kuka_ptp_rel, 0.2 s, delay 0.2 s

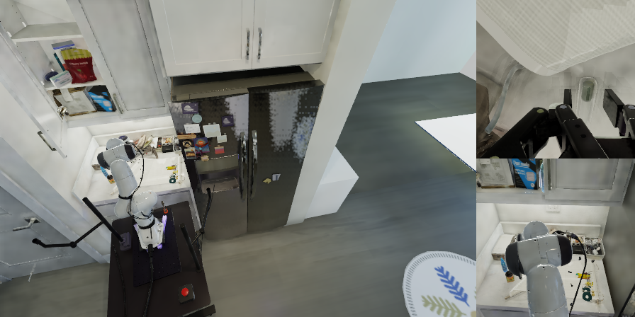R joints 11 32 -5 -108 12 155 -35, 696 85 26, 25 8 -96, -50 86 -6, 36. Camera -940 -346 1503, 65 -24 -72, -34 -94 0

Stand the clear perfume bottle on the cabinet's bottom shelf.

PTP_REL {A1 -4.88, A2 -8.16, A3 6.01, A4 -9.34, A5 6.68, A6 5.15, A7 -11.20}
GRIP(35.6)
